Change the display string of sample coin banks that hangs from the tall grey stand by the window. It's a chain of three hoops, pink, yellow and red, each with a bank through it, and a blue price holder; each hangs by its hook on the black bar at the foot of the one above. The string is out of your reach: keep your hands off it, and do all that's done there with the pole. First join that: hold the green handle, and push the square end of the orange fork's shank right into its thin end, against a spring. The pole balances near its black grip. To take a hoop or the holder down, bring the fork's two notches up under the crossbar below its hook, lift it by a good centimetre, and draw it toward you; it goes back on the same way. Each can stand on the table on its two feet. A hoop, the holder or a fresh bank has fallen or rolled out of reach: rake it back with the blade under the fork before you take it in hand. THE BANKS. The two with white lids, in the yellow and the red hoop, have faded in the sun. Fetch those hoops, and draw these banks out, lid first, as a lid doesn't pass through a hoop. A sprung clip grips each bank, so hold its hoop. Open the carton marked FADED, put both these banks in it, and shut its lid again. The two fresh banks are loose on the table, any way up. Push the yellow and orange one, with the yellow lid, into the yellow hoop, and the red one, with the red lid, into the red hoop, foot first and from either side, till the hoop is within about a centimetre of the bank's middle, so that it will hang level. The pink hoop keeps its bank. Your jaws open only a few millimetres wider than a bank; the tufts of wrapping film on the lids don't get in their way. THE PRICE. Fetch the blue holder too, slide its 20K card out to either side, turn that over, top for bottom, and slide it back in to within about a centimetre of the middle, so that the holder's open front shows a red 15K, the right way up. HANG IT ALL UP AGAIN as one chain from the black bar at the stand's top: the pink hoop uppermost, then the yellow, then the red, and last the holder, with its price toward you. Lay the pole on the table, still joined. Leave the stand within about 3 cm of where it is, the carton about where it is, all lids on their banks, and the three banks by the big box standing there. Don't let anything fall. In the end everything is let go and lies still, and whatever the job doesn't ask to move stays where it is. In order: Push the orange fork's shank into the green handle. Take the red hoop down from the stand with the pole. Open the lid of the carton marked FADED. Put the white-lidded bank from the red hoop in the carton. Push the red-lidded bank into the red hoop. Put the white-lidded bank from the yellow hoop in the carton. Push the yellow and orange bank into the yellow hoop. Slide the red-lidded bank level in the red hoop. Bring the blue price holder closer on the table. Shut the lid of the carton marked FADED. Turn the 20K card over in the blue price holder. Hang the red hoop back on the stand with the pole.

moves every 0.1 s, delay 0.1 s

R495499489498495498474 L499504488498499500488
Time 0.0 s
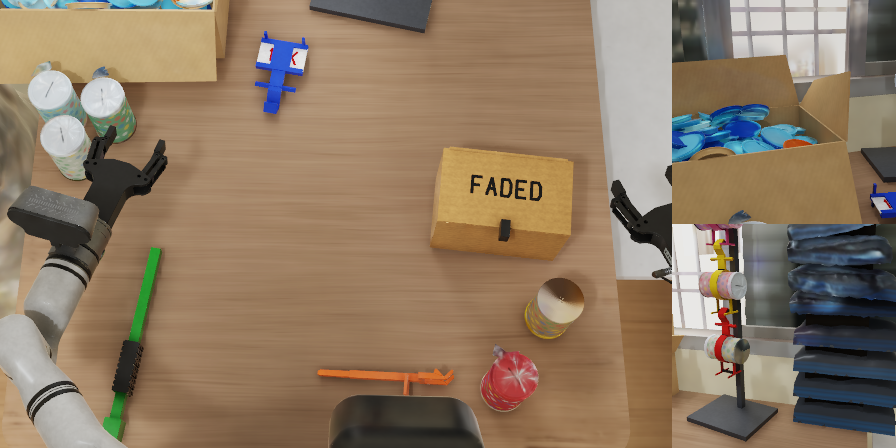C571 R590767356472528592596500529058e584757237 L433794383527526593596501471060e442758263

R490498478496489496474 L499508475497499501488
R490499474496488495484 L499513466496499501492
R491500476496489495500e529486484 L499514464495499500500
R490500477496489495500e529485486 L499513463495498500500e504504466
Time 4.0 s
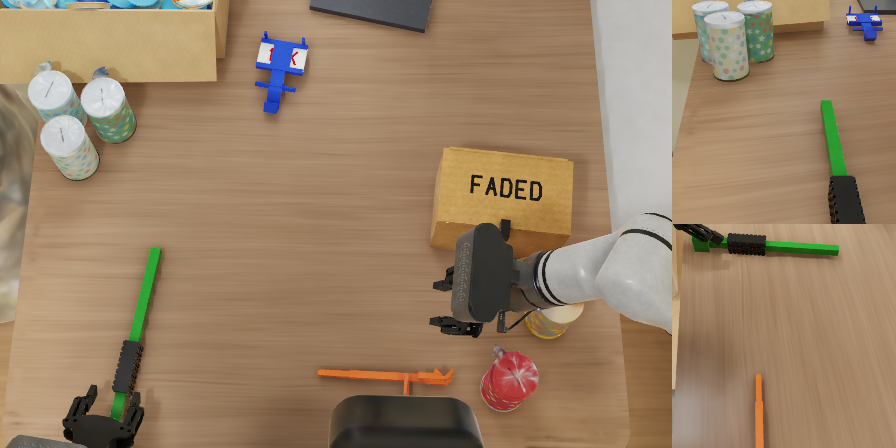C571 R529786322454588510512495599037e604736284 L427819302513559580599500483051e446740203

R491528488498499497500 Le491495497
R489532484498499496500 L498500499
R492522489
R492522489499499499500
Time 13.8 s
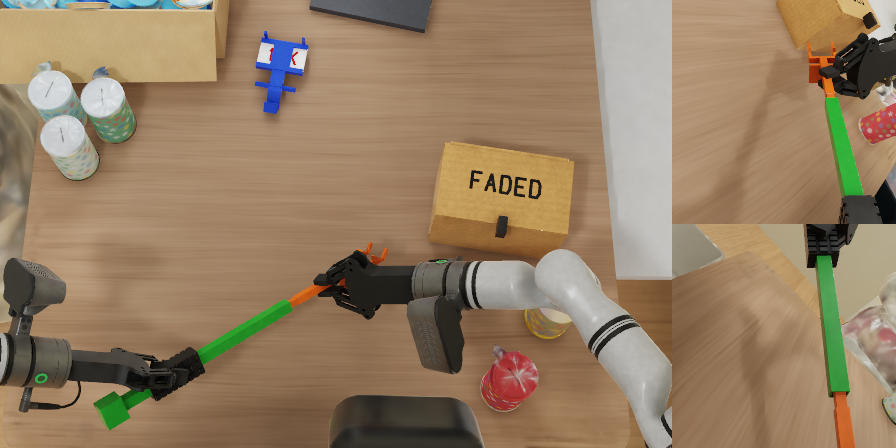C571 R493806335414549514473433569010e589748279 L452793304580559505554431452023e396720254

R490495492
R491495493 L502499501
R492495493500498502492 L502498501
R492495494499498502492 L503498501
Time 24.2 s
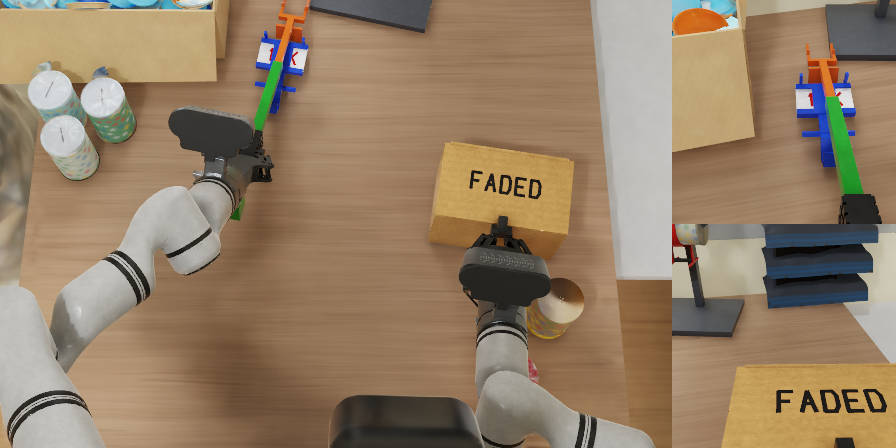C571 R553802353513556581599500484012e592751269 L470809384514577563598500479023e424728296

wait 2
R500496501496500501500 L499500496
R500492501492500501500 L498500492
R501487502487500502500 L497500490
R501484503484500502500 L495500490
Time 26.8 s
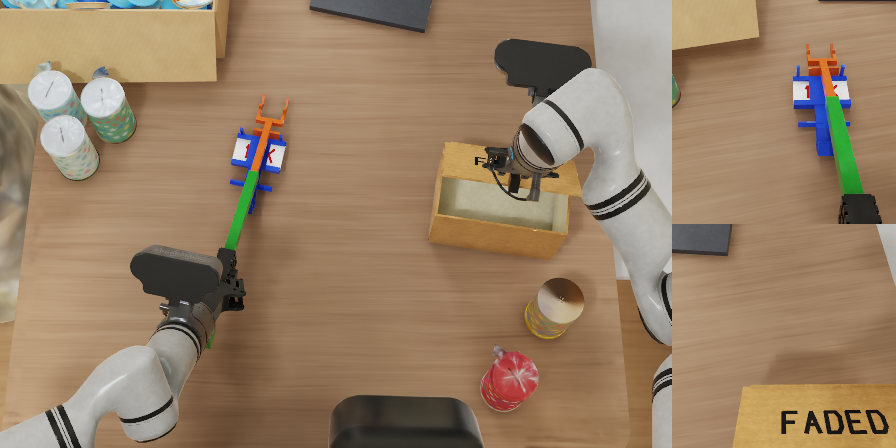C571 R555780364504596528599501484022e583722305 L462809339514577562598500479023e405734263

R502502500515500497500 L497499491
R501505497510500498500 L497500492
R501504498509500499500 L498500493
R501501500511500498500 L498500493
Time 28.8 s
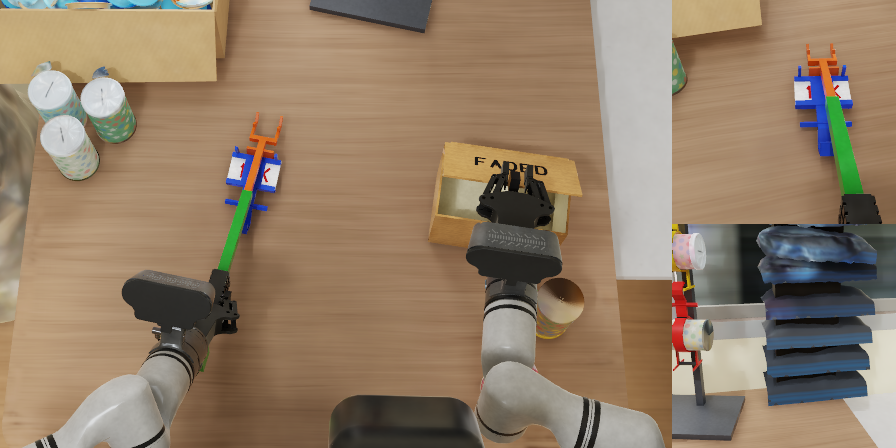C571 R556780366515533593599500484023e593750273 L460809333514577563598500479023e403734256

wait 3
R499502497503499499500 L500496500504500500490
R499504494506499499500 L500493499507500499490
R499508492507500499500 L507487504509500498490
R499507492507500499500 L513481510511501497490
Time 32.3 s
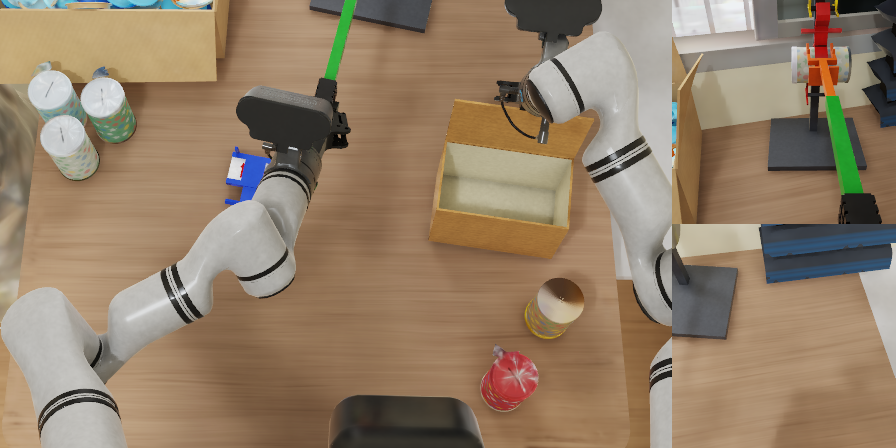C571 R559775389506592538599500485012e577711310 L495774385519560578597500476023e433733297

R499503500495500501500
R499503500497500501514
R499502499499500500511
R499501499500500500508
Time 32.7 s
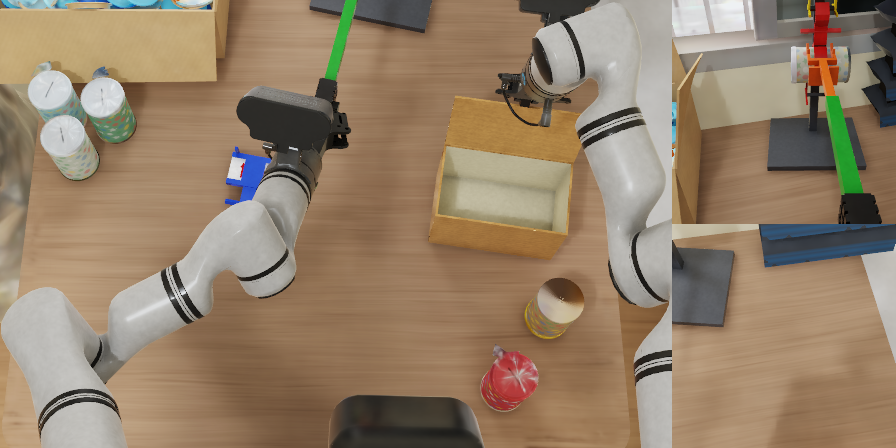C571 R559776389505594534599500485022e572705312 L495774385519560578597500476023e433733297

hold
R502502499
R502501499
R500497495
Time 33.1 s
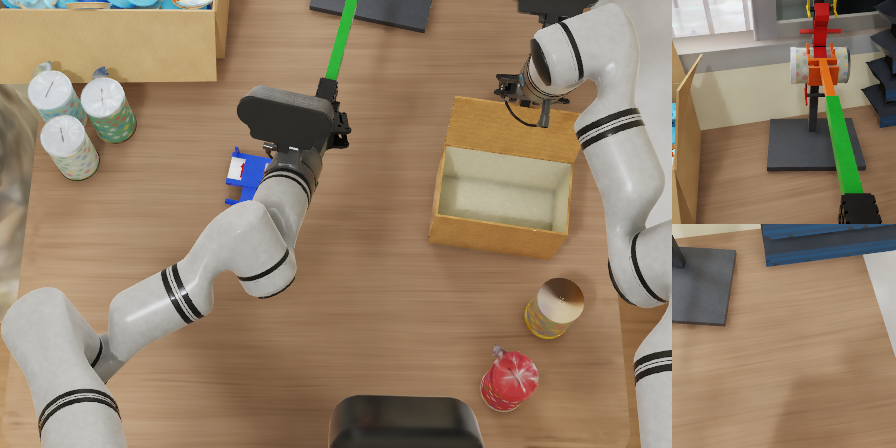C571 R559776389505594534599500485023e573706311 L496774385519560578597500476023e433733297

R499495491
R500490483501499500500
R500486476503498500500
R502490478508495501500
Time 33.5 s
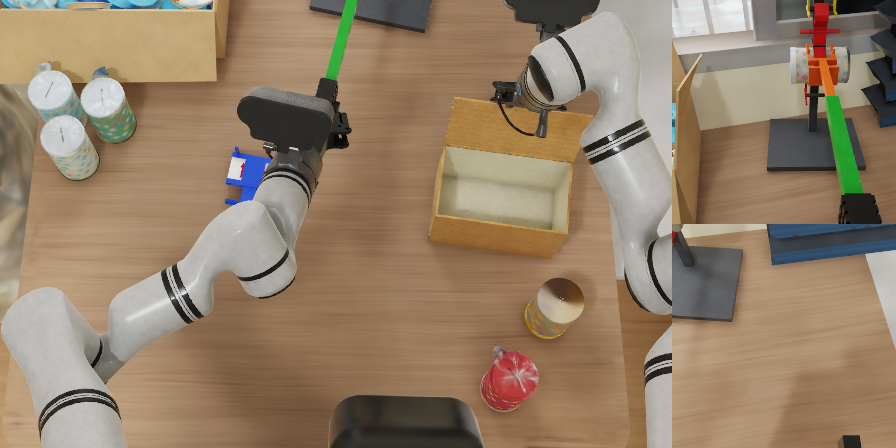C571 R556772382504593536599501487023e580711309 L496774385519560578597500476023e433733297

R504496482512492501500
R506500483514492501500
R504500484514491502500
R503501485514491502500
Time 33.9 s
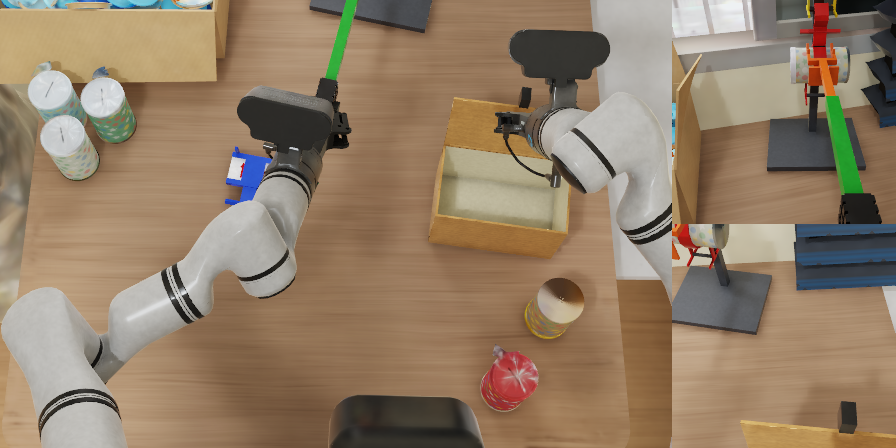C571 R555769376495584554600505501023e594723299 L496774385519560578597500476023e433733297

R503501485515491502500e526533462
R501503483515491502500e524534456
R500505481515491502500
R500506479515491502500
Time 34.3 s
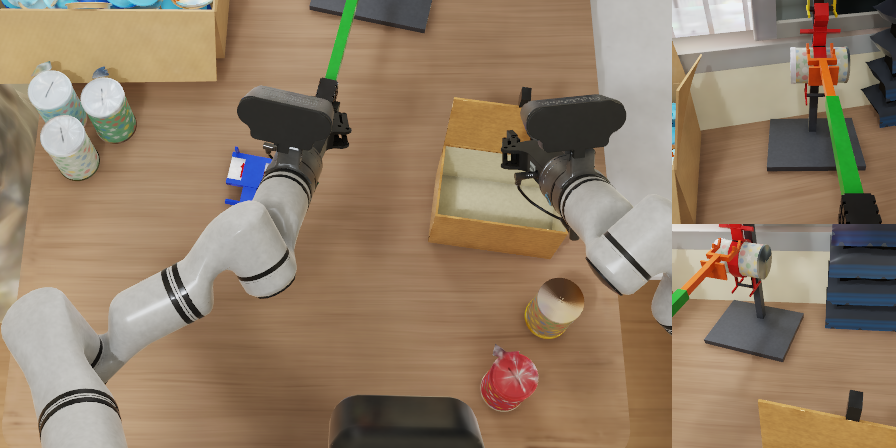C571 R555769369485569571598505517023e604735283 L496774385519560578597500476023e433733297

R501507480513492502500
R502506487508495502500
R501505490507496502500
R499502490508495501500
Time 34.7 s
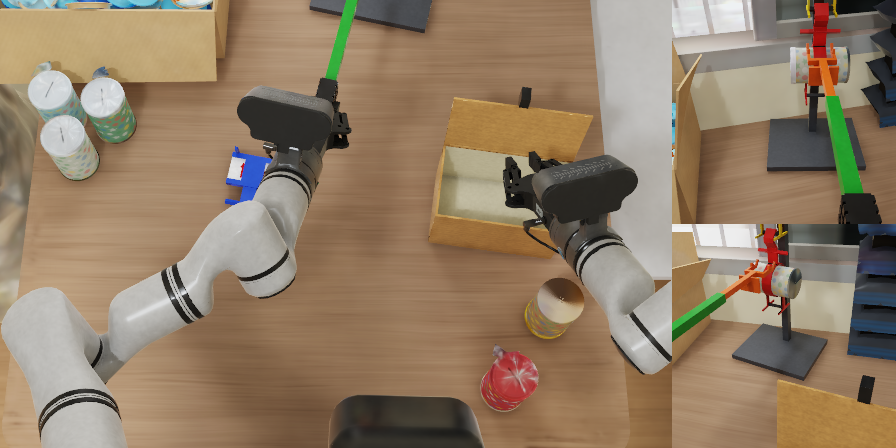C571 R555770364476557578596504527023e610742264 L496774385519560578597500476023e433733297

R499505488507495501500
R500503491506496501500
R501502494504498501500
R501501495504498500500
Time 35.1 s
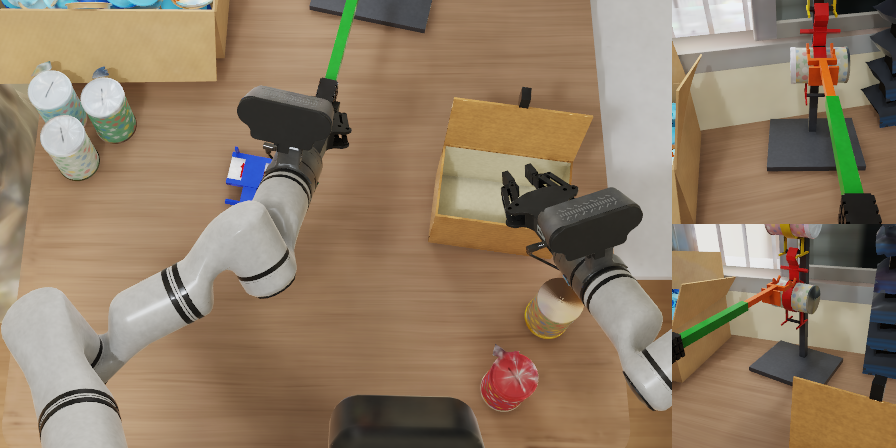C571 R554772360470550582594502533023e611743252 L496774385519560578597500476023e433733297

R500502494505497500500
R500503493505497501500
R501503494504497501500
R501501497
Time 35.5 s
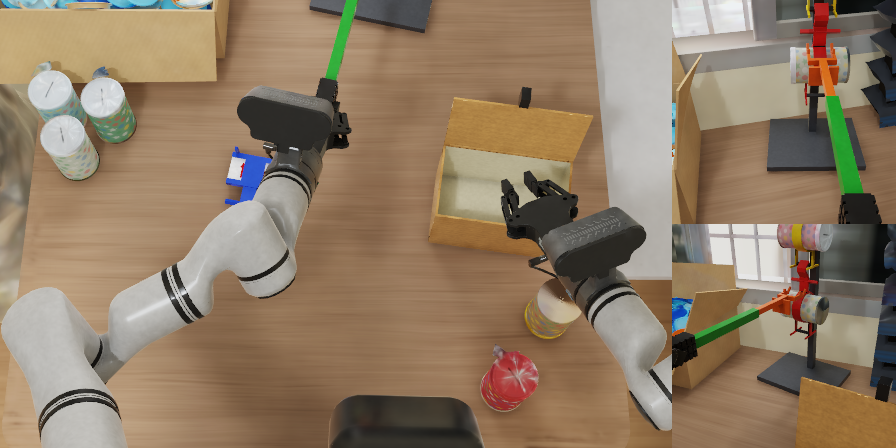C571 R553772358466544583593501537023e612743246 L496774385519560578597500476023e433733297

R501501499
hold
hold
L502500505
L504500511
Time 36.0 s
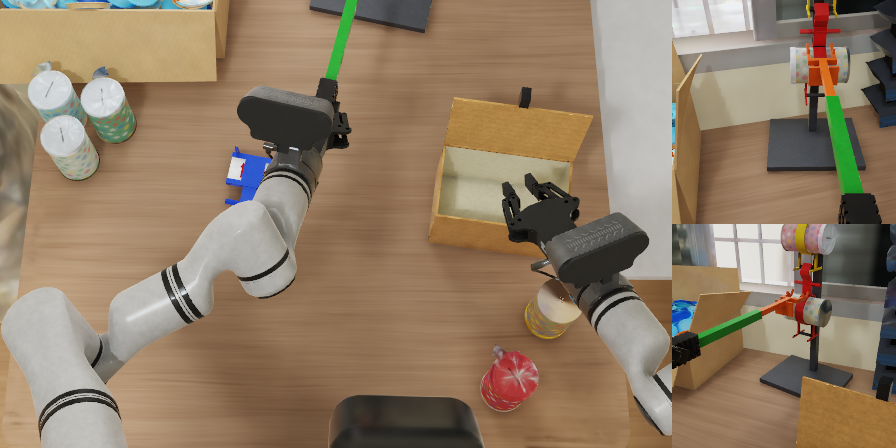C571 R554773358466544583593501537023e612742245 L496775386519560578597501476023e434732298

L505499512
L504499511
L503499510
L503499509
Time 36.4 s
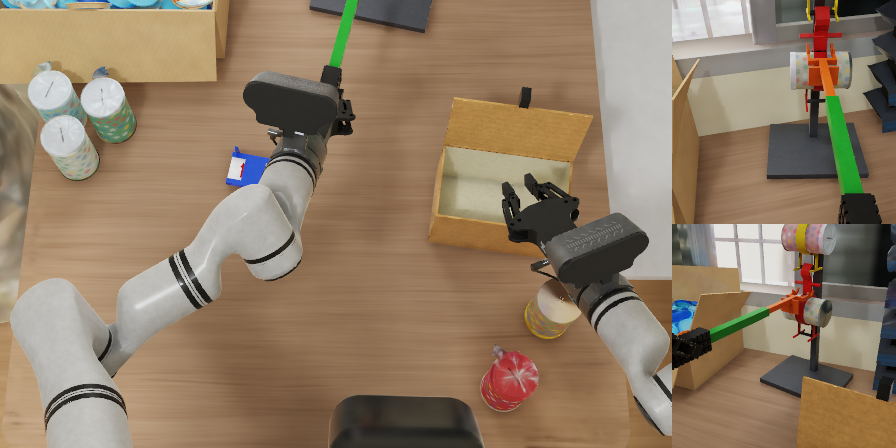C571 R554773358466544583593501537023e612742245 L497775391519560578597501476023e436731300

L504498508
L503498506
L502493504
L501490501
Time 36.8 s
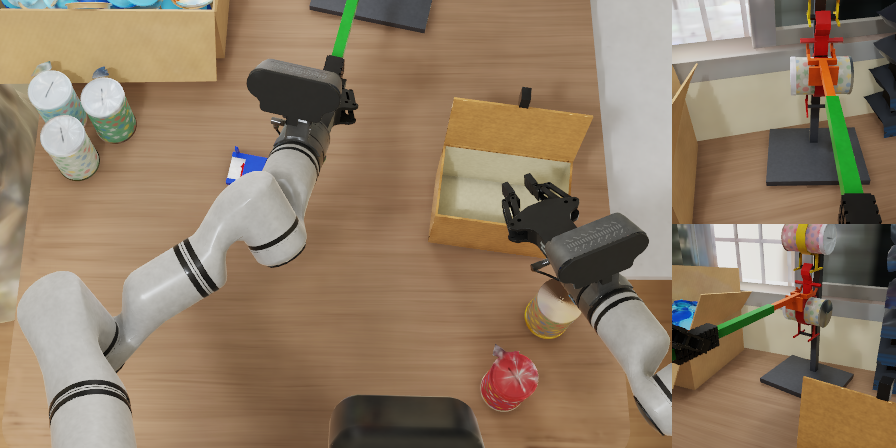C571 R554773358466544583593501537023e612742245 L498774393519560578597501476023e437730301

L499487501
L498485501
L499485501
L499487500
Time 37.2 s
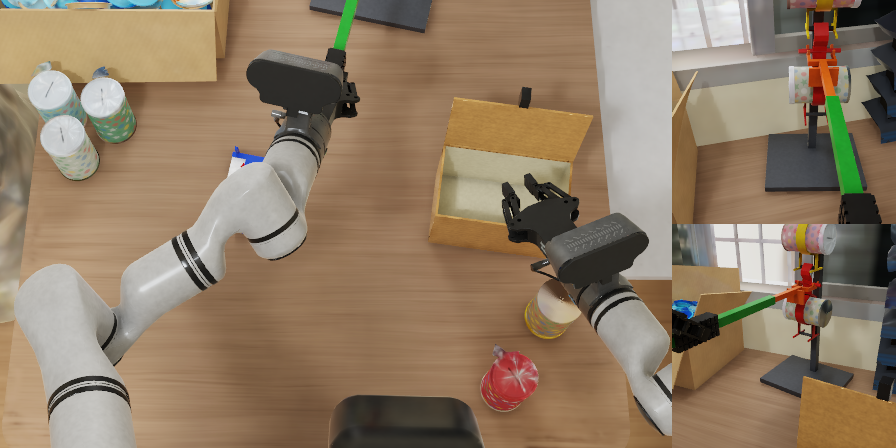C571 R554773357466544583593501537023e612742245 L498768393519560578597500476023e437727302

L499491500
L499495501
L499498501
L500498501
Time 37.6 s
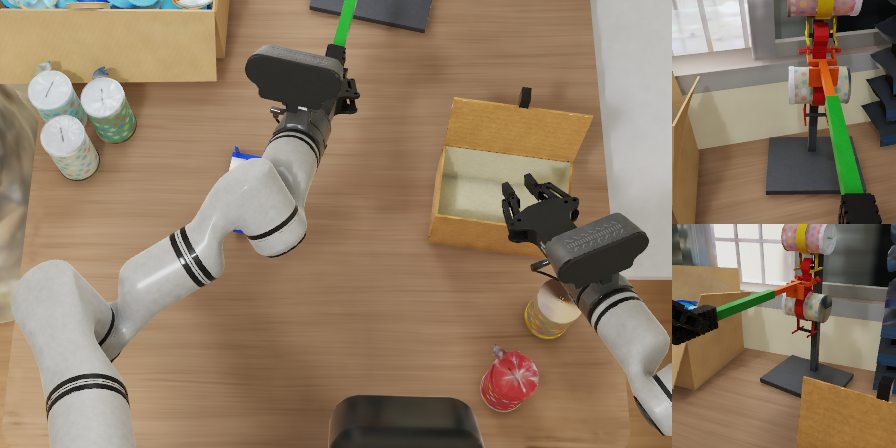C571 R554773357466544583593501537023e612742245 L498767393519560578597501476023e437727303

L499498501
L499498501
L499498501
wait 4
L501502499
L501504499501500500490
L500504496
L500504492
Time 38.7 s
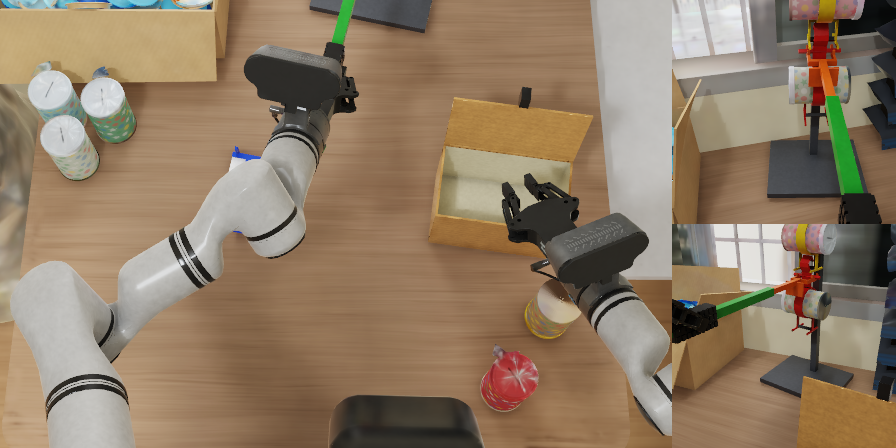C571 R554773357466544583593501537023e612742245 L498767393519559579597501476023e437727302

L498502487
L496503484
L494502478
L491502474
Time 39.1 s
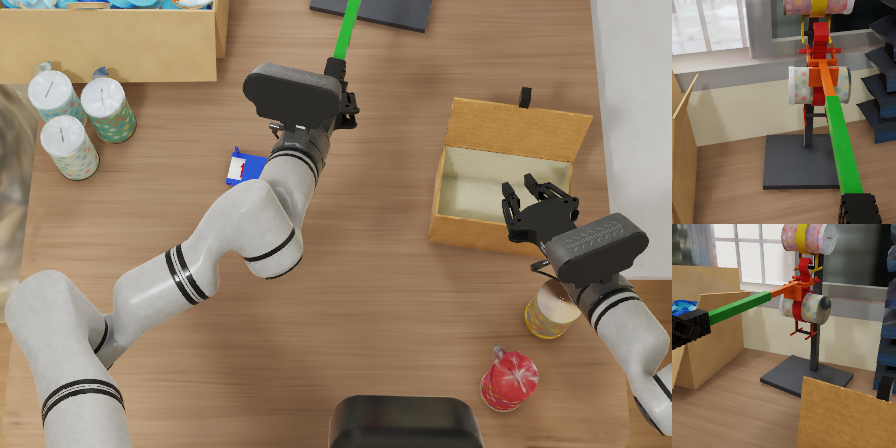C571 R554773357466544583593501537023e612742245 L497767386520559579597500476023e434730300

L490502470
L489503469
L487505470500502500490
L486508471500505500490
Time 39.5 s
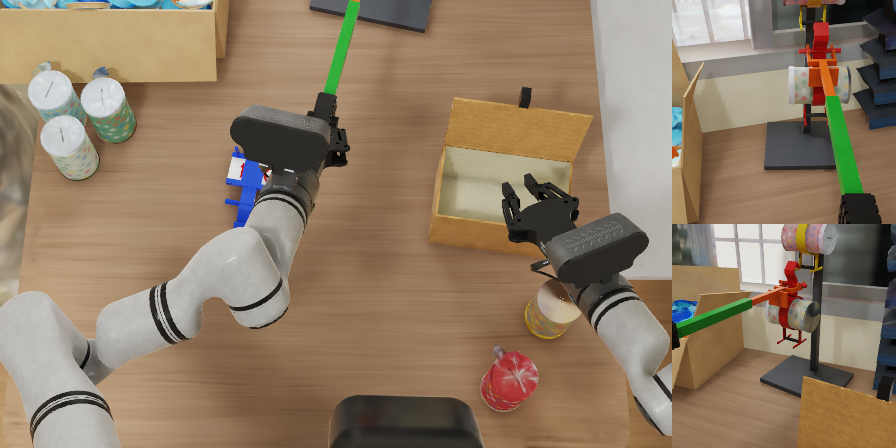C571 R554773357466544583593501537023e612742245 L495768373522559578596500474023e427733294

L482511475500507501490
L482512477500508501490
L481512479500508500490
L482512480500508500490
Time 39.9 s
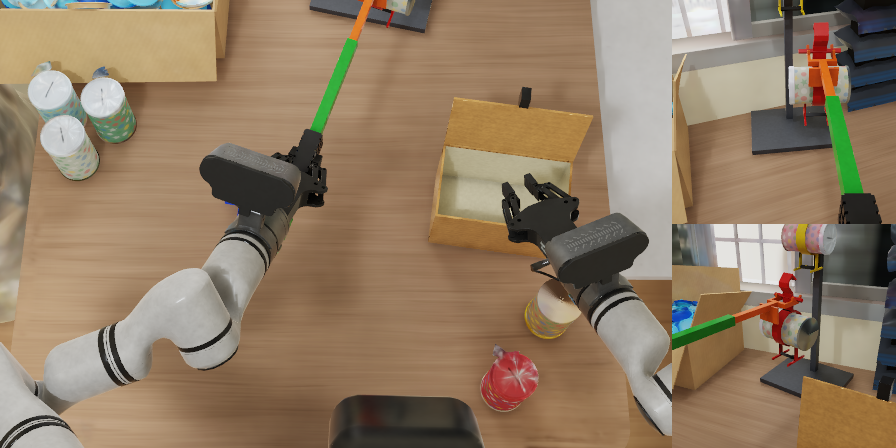C571 R554773357466544583593501537023e612742245 L488772363532558575592500461023e414732282

L482510482500507500490
L482509483499506500490
L483508483499506500490
L483507483499506501490
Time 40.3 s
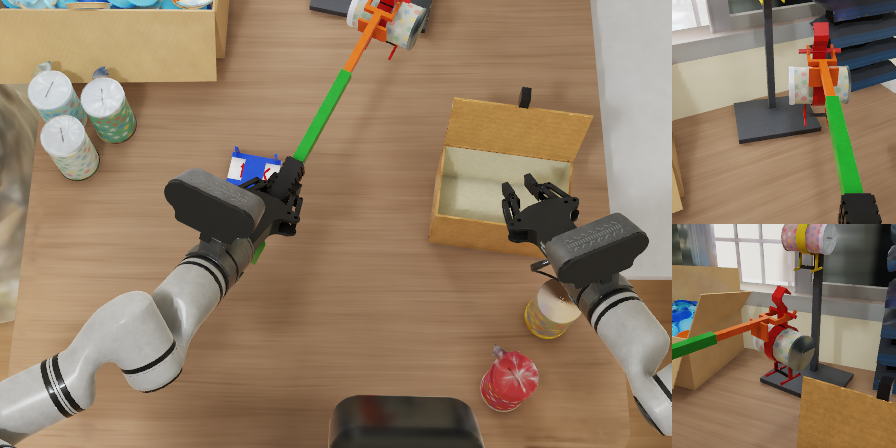C571 R554773357466544583593501537023e612742245 L483775357538558572588500453023e404727273

L484507483499505501490
L484506484500505500490e484483476
L485506483500505500490
L484506484499505500490
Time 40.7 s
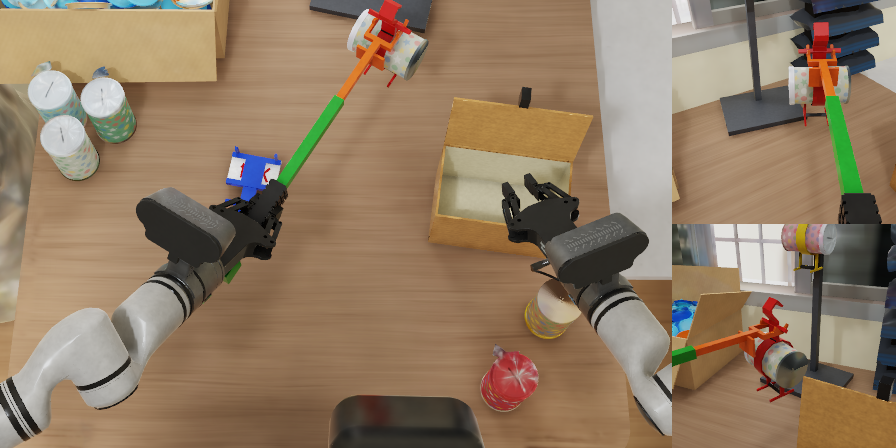C571 R554773357466544583593501537023e612742245 L476776349545558568583501445023e397718263

L484505484499505500490
L484504485499505500490
L485505484499504500490
L485504485500504501490
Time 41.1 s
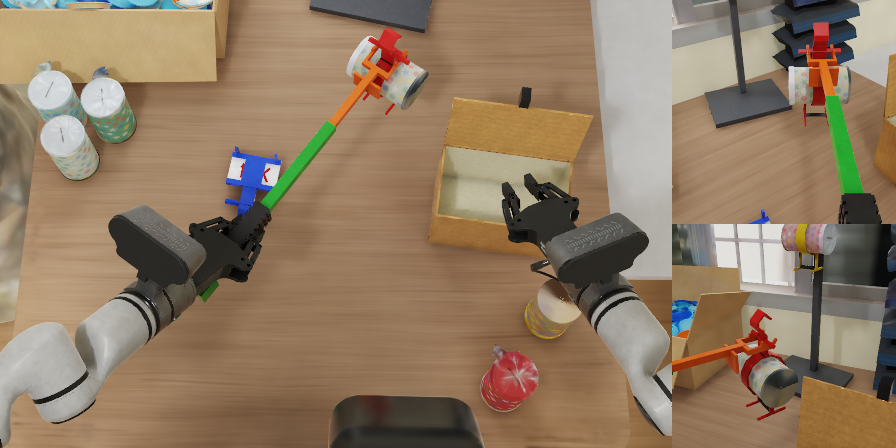C571 R554773357466544583593501537023e612742245 L471778343550558564579501438023e393709258

L486505484500505500490
L486504484499505500490
L485504484499504500490
L486503485500504500490
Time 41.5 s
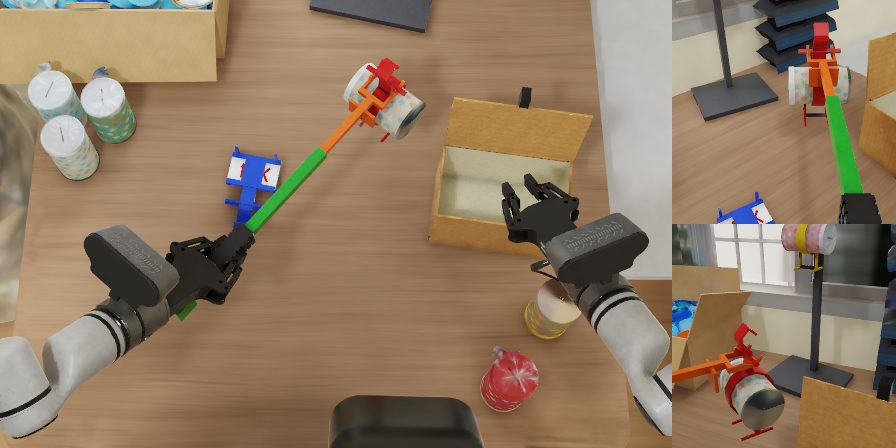C571 R554773357466544583593501537023e612742245 L466779337555558560574500433023e391700254

L487504483500505500490
L488503482500506500490
L488503482499506500490
L487504482499506500490
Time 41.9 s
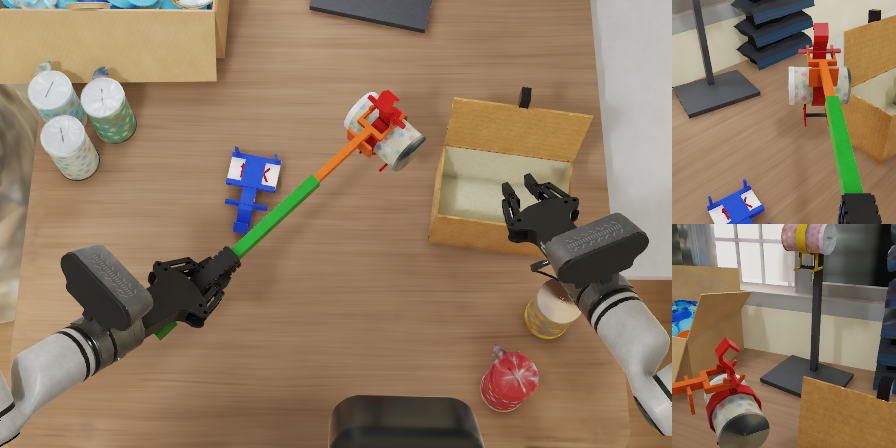C571 R554773357466544583593501537023e612742245 L462781329560558555568500426023e391694253

L489504481500506500490
L491504478500507500490
L491506473500508500490
L491507471500509500490
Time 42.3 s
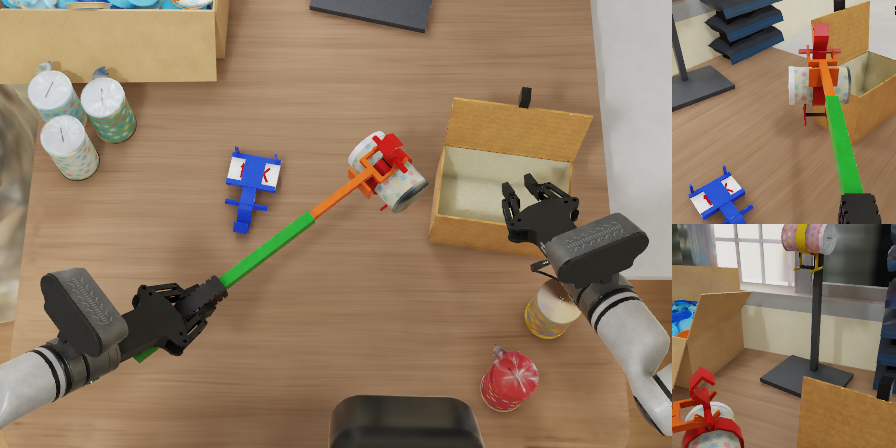C571 R554773357466544583593501537023e612742245 L458782321565558549560501420023e391690253

L494508470499510500490
L497508471499510500490
L500508473500510499490
L502508473500510499490e499508495
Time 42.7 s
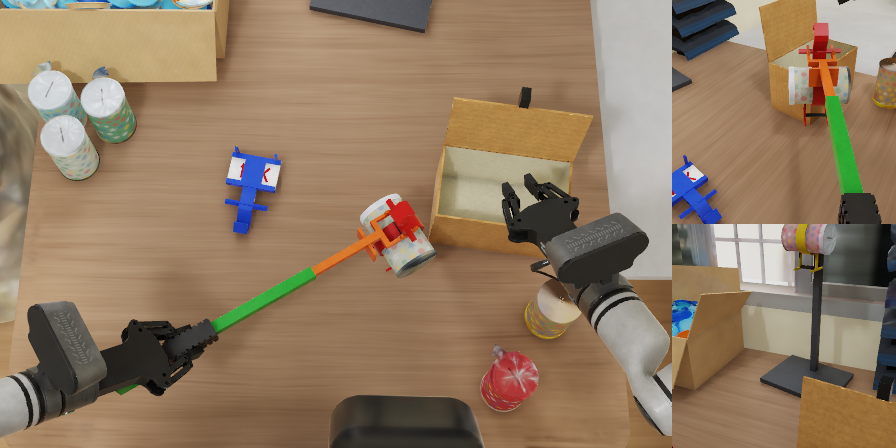C571 R554773357466544583593501537023e612742245 L456786308572559537545501411023e391690252

L505510473499509499490
L506511472499509499490
L505518477500507499490
L505523483500506499490
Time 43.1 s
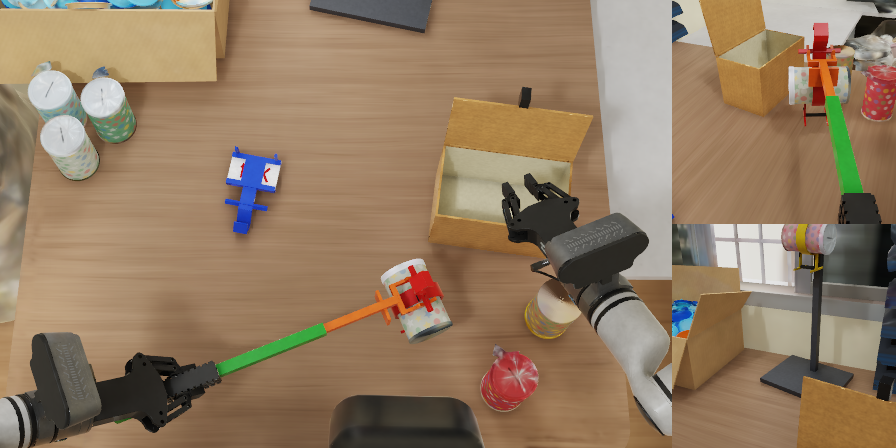C571 R554773357466544583593501537023e612742245 L457792298576559528534502406023e391694251

L504515491499502499490
L505513497
L502517501
L502516500
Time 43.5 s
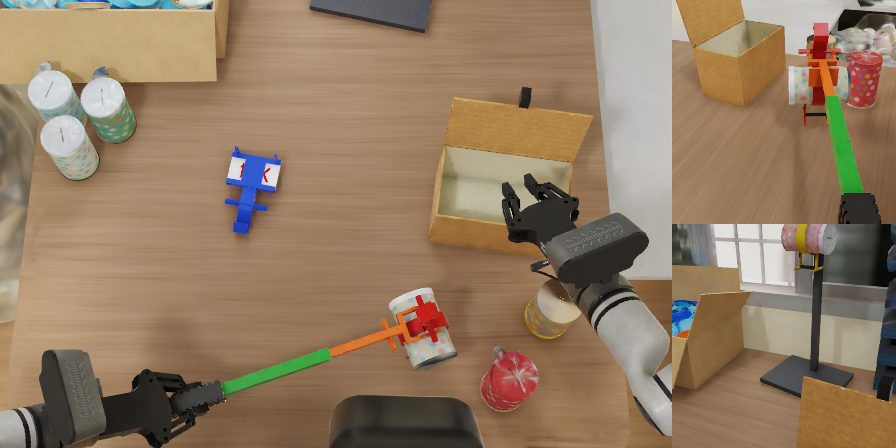C571 R554773357466544583593501537023e612742245 L458798297576559527532501405023e391699252

L503511499
L503510499
L502510499
L503508500
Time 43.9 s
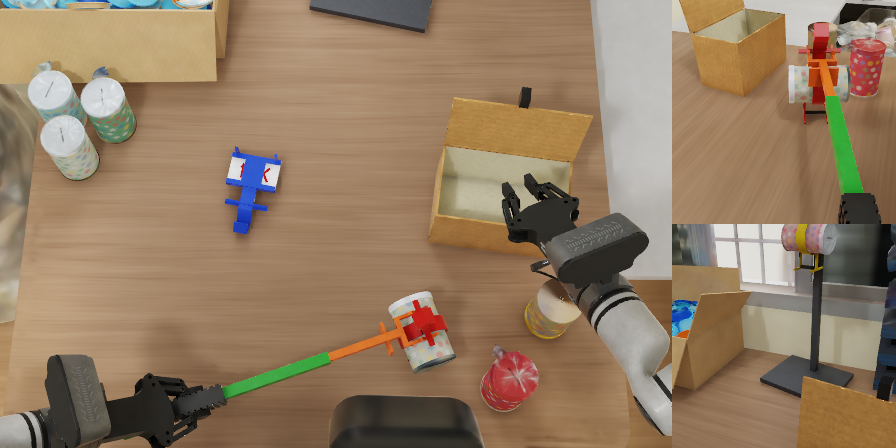C571 R554773357466544583593501537023e612742245 L458802297576559527532501405023e391705252

L502507500e502511496
L501508499e502511495
L501508498
L501509498
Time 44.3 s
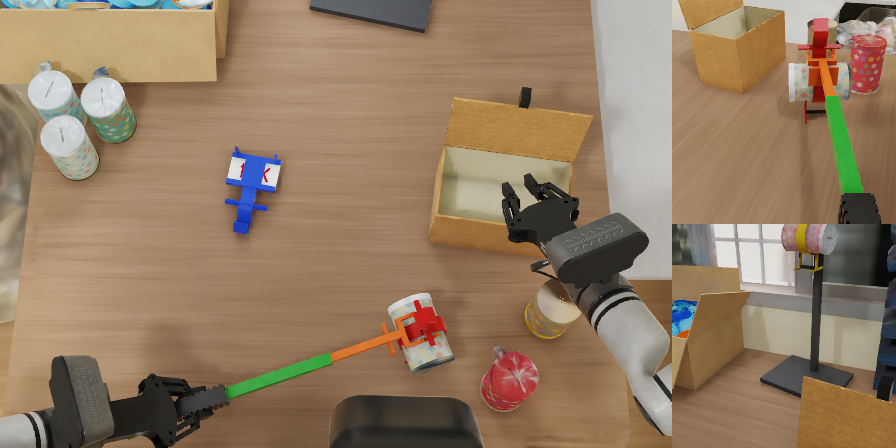C571 R554773357466544583593501537023e612742245 L458805297576559527532502405023e392707251

L501506499
L501503499
hold
hold
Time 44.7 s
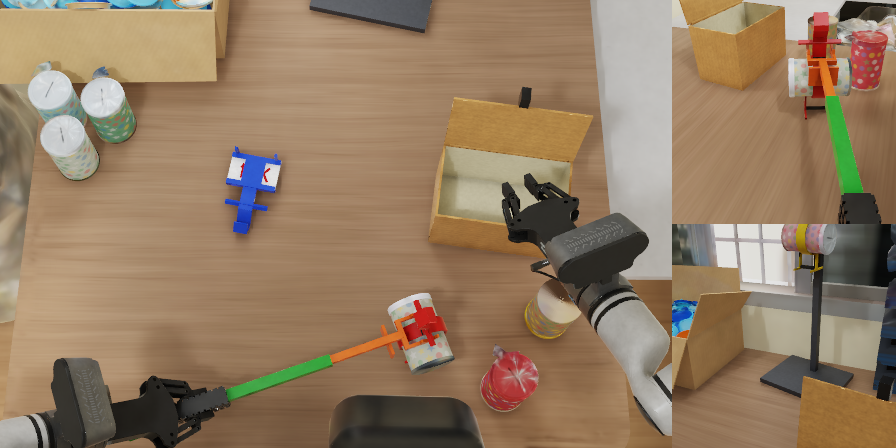C571 R554773357466544583593501537023e612742245 L459806297576558527533501405023e392709251

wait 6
L495500498
L490499497499500501490
L486499496
L484499495
L477500492
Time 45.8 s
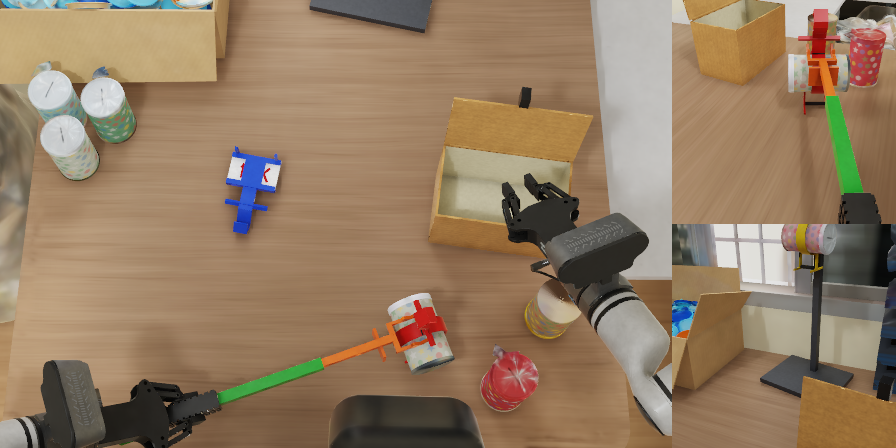C571 R554773357466544583593501537023e612742245 L454806295576559526533500405023e392708250

L472500490
L473489501500496499490
L479477512499492498490
L493467529498489498490
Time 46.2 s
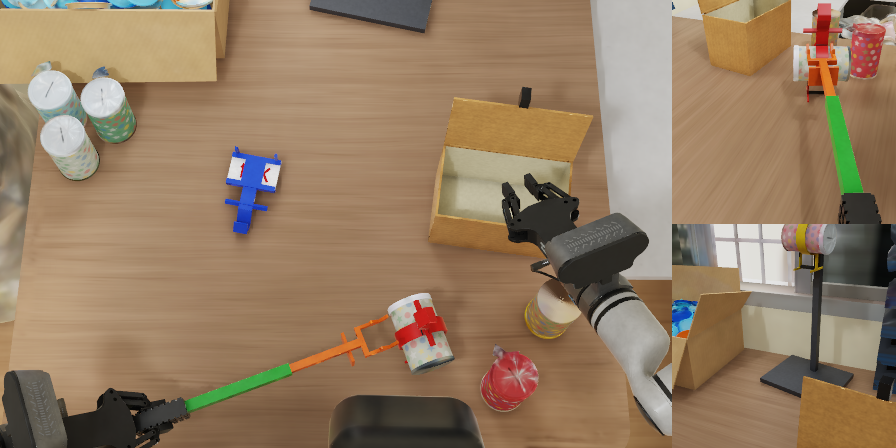C571 R554773357466544583593501537023e612742245 L444800297575558531540498408023e391704249

L504464538498488499490
L511464546499488499490e499474499
L511470546499488500490e500478501
L512477537499491501490
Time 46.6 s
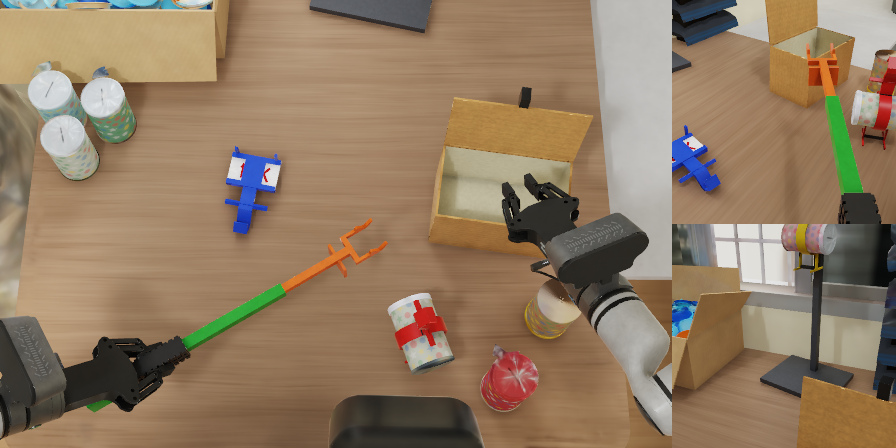C571 R554773357466544583593501537023e612742245 L449788312571557541554494416023e391696249

L511481531499493501490
L510482532500493501490
L507489520500496501490
L508489520501496501490
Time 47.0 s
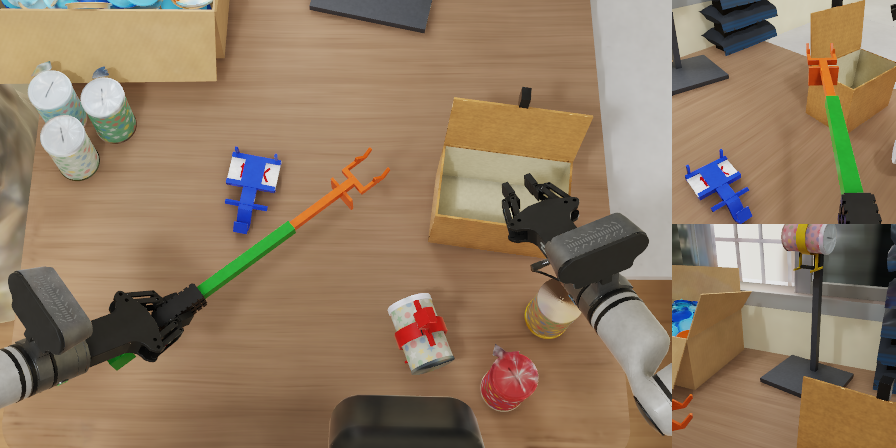C571 R554773357466544583593501537023e612742245 L454781323567558547561493421023e391691253

L511487525500494501490
L512485525500495500490
L510485524500495501490
L512484527500493501490
